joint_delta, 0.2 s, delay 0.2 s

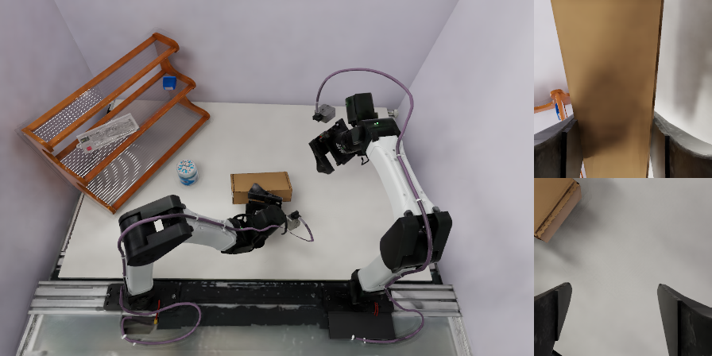R joints 10 91 89 -60 -17 -29, 346 -212 207, 40 37 -84, 68 -73 0, 80. L joints -66 107 49 24 -48 60, 295 -8 86, 90 -21 -38, -38 3 -92, 50. Camera -184 1 969, 52 -4 -85, 0 -100 5

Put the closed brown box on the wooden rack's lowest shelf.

R499504504501503502499 L493482506507483494480
